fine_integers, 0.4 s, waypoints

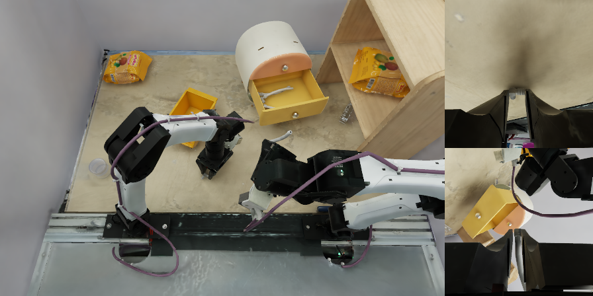R 144 -69 277, 64 38 -67, 19 76 62, 13. L 183 89 17, -3 3 -100, -59 -81 0, 27. Camera -168 31 879, 46 1 -89, 1 -100 -1
14380,-6894,27742,5365,23677,7458,1273,18307,8904,1671,-29720,9622,638,2668

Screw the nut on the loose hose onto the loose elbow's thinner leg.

14379,-6896,27740,5347,23683,7451,0,18344,8876,1272,-29716,9612,649,0
